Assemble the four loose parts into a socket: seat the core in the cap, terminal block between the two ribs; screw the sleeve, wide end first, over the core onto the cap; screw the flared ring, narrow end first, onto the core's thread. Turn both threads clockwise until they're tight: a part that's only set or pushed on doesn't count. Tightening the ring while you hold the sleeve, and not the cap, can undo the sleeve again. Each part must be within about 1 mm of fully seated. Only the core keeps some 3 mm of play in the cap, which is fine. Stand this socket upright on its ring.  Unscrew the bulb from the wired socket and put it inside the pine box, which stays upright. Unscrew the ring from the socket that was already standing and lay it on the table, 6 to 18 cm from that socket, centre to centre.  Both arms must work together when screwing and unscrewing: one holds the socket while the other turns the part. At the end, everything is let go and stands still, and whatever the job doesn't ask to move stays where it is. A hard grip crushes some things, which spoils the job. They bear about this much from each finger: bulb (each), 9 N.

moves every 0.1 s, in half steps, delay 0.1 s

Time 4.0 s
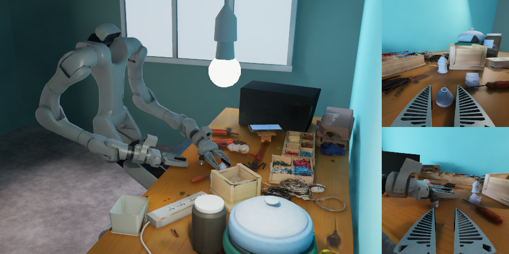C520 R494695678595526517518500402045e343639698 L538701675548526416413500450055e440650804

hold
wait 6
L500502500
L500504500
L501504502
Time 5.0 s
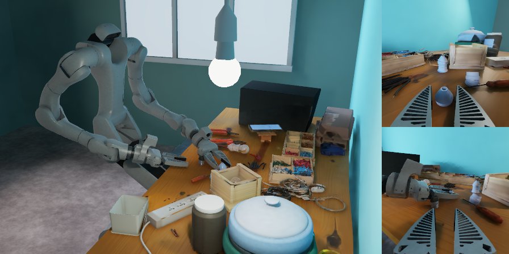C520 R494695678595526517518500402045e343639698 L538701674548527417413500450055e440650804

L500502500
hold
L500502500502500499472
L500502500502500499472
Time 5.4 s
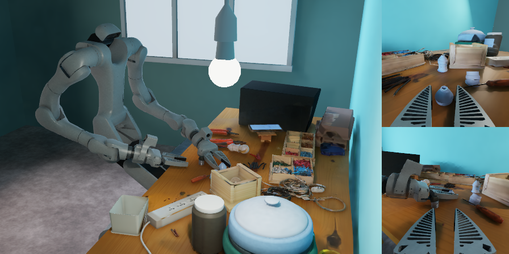C520 R494695678595526517518500402045e343639698 L538701674548526417414500450048e440650804

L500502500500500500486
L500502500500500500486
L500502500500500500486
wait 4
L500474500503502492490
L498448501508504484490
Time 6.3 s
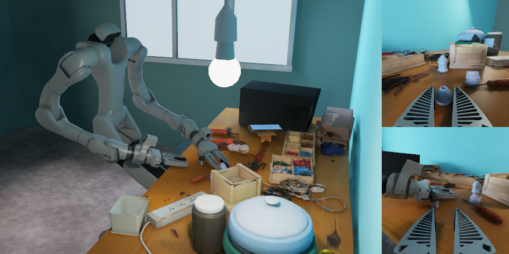C520 R494695678595526517518500402045e343639698 L538700674549526417413503450041e440649805

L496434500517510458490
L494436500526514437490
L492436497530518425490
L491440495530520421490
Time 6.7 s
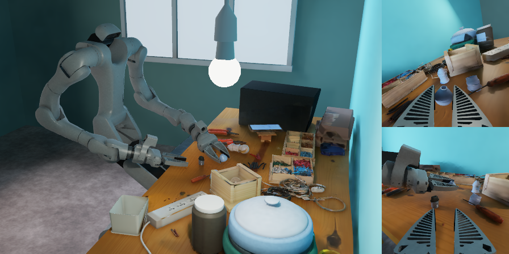C520 R494695678595526517518500402045e343639698 L538689674551522417417538460041e443646810

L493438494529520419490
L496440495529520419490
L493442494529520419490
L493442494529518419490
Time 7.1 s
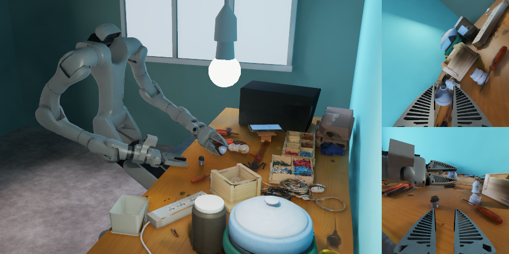C520 R494695678595526517518500402045e343639698 L537676673548511413458590488041e450640815

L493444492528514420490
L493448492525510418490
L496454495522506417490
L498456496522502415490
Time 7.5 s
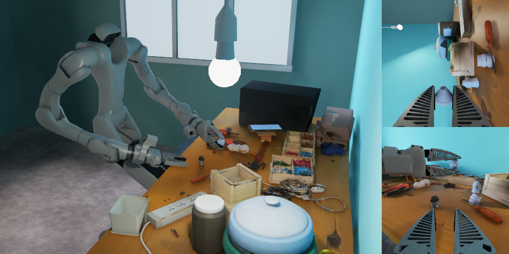C520 R494695678595526517518500402045e343639698 L534667671544501410510599506041e455636817

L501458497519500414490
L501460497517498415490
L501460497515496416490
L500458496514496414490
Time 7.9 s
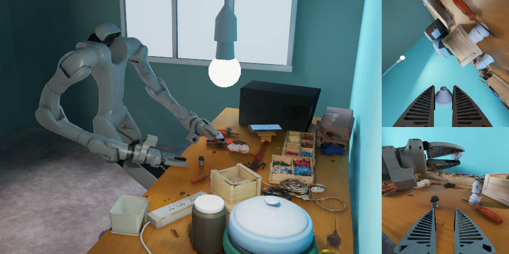C520 R494695678595526517518500402045e343639698 L532660670540488409567572520041e458637815

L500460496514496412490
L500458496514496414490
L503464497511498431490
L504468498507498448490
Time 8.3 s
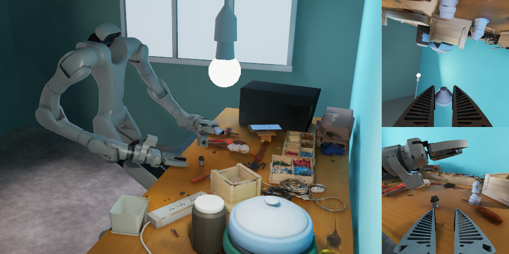C520 R494695678595526517518500402045e343639698 L530654669530477407595517526041e461639810

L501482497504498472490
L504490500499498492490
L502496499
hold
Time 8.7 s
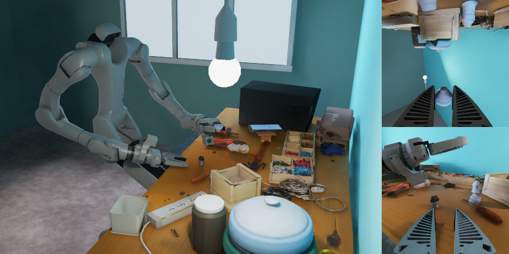C520 R494695678595526517518500402045e343640698 L531651668526474407596499528041e463639808

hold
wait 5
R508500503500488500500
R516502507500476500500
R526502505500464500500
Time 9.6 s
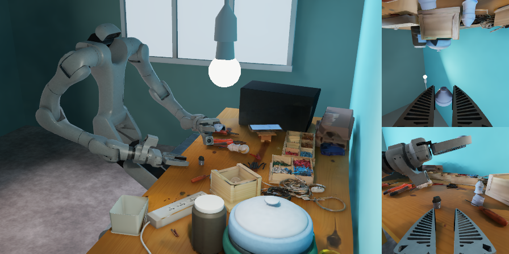C520 R496695679593525526526500404045e346643692 L531651668526474407596499528041e464639808

R532500509500454500500
R538498502497452499500
R539498501496452500500
R540498499497452499500
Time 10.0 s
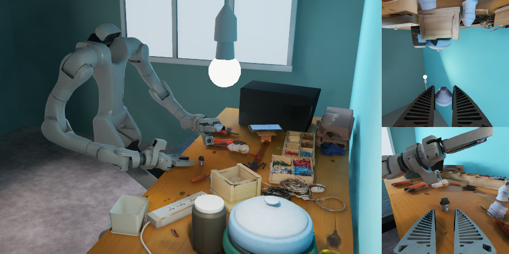C520 R500696683581525552554501416045e357652676 L530651668526474407596499528041e464639808

R541496500497450499500
R541496500497456497500
R543496500498462496500
R539506512498480496500e575490441
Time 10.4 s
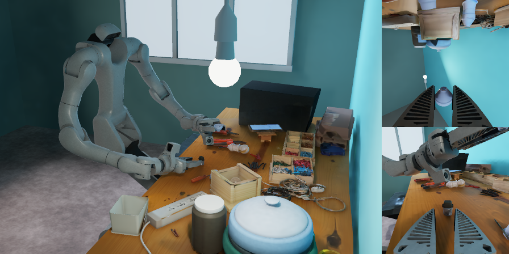C520 R506698686559526577579501439045e380656658 L530651668526474407596499528041e464639808

R539510516e532492463
R520518511
R517508515
R512504514
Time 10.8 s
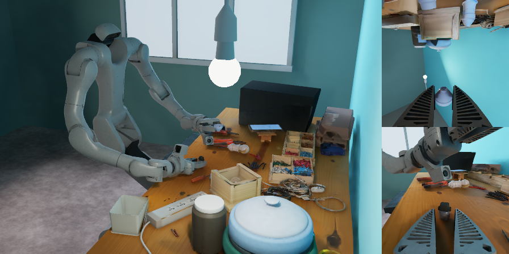C520 R512700690555526579582500443045e389655651 L530651668526474407596499528041e464639808

R508504510e505494481
R503502503e502494478
R502500488
R501498493
